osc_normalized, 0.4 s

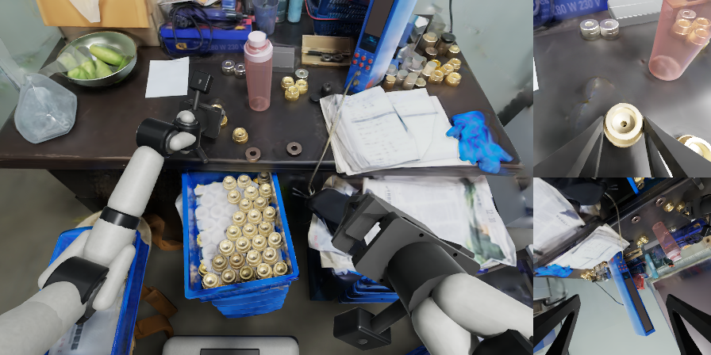R 275 -263 287, 77 -2 -63, 33 86 38, 89. L 681 8 50, 78 -32 -54, -38 -93 0, 40. Camera 139 -118 619, 52 -1 -86, -1 -100 1

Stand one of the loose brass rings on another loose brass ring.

[0.000, 0.000, 0.000, 0.000, 0.000, 0.000, -0.98, 0.006, -0.001, -0.017, -0.006, -0.003, -0.001, 0.61]
